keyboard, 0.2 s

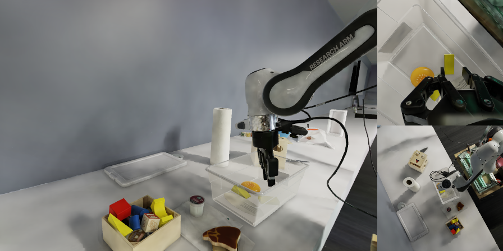R 268 277 551, 16 98 -6, -12 -4 -99, 44. Camera 359, 1 19 98, 100 -3 0

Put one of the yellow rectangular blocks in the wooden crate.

> f3
